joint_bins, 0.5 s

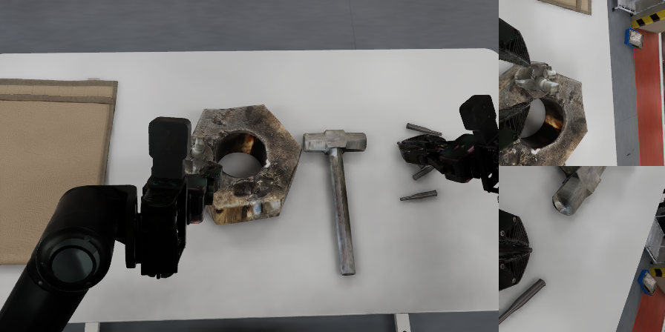R joints -29 -38 20 -59 -14 22 48, 583 -355 14, 54 47 -70, 62 -78 -5, 8. L joints -19 21 -27 -122 84 60 77, 479 72 157, 70 -7 -71, -9 -100 1, 45. Camera 149 -4 864, 42 -3 -91, -2 -100 2

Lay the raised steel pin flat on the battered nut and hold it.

147 140 86 82 79 197 100 0 135 121 128 136 125 102 88 77
